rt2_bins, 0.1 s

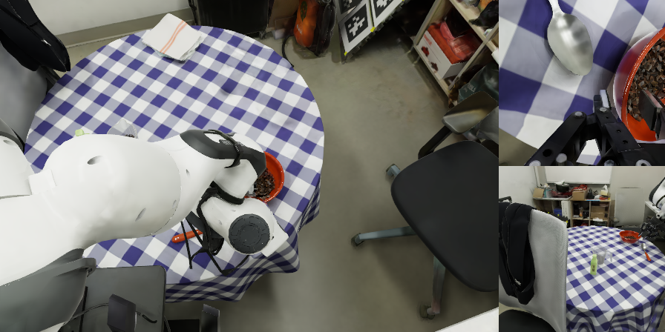R 348 -523 62, 49 -3 -87, 87 -8 49, 35. Camera 15 -503 931, 46 -2 -89, -5 -100 0

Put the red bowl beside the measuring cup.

0 129 128 126 128 128 128 151
